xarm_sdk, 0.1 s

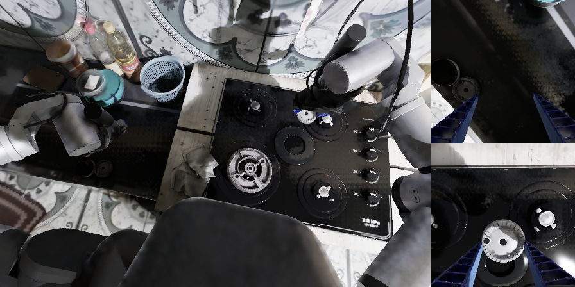R 499 -229 177, 20 0 -98, 2 -100 0, 65. L 309 396 106, 20 26 -95, 80 -60 1, 86. Camera 139 -1 800, 31 6 -95, 19 -98 0
right.set_servo_cartesian([499.0, -229.2, 177.3, 179.8, -11.7, 1.1])
right.set_gripper_position(532)
left.set_servo_cartesian([308.9, 396.3, 106.2, 179.7, -18.8, 53.5])
left.set_gripper_position(705)

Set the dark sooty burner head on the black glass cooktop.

right.set_servo_cartesian([501.7, -240.7, 176.3, 179.8, -11.7, 0.8])
right.set_gripper_position(393)
left.set_servo_cartesian([272.8, 408.6, 99.0, 180.0, -17.5, 55.3])
left.set_gripper_position(708)
